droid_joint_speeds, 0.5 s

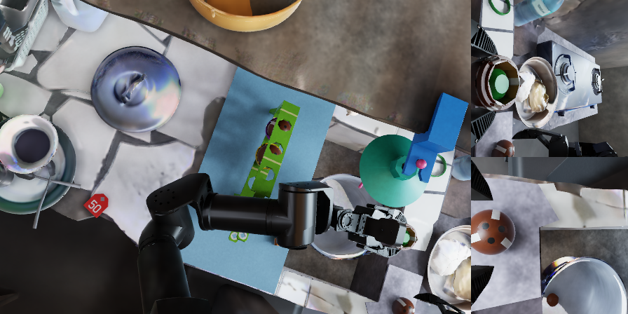R joints 56 -46 -35 -119 6 -7 76, 178 -365 236, 1 49 -87, 100 -3 0, 72. L joints -43 24 -61 -121 35 50 -16, 341 -198 383, 10 -88 -47, -99 -7 -9, 60. Camera 217 299 1380, 16 -7 -98, 33 -94 12

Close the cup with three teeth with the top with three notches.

[-0.04, -0.01, 0.10, 0.01, 0.05, 0.02, -0.06, 0.24, 0.00, 0.00, 0.00, 0.00, 0.00, 0.00, 0.00, 0.80]
